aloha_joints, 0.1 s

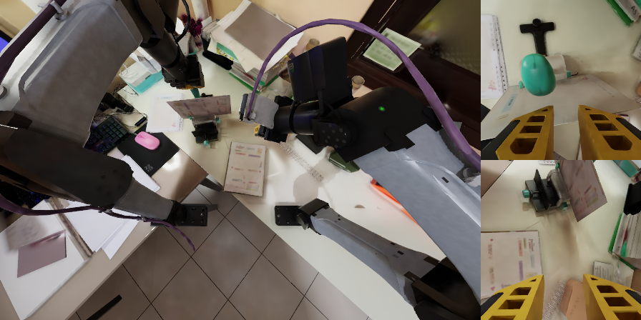R joints 28 67 64 -47 -12 -52, 264 -54 232, 45 47 -76, 89 -22 40, 31. L joints -11 104 105 -70 3 -14, 405 145 222, 35 -11 -93, 2 -99 13, 19. Camera 51 -2 561, 29 0 -96, 0 -100 0
[-0.192, 1.821, 1.837, -1.219, 0.045, -0.246, 0.20, 0.481, 1.172, 1.117, -0.827, -0.208, -0.902, 0.33]

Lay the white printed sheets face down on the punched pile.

[-0.175, 1.831, 1.888, -1.416, 0.032, 0.108, 0.19, 0.481, 1.172, 1.117, -0.827, -0.208, -0.902, 0.32]
